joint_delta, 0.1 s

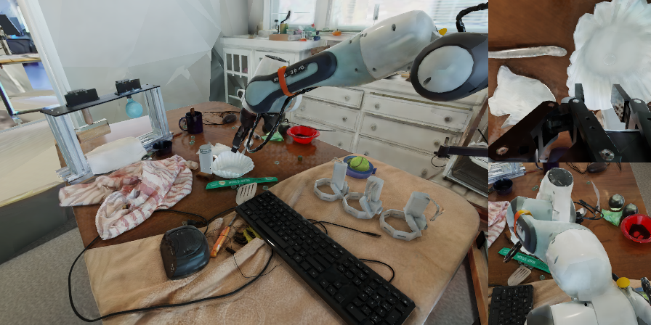R joints -17 61 6 -60 9 140 -37, 850 -167 95, 38 10 -92, -26 97 0, 30. Camera 372 515 522, 47 -72 -51, -84 -54 -2

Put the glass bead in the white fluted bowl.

R495459469458481432506499
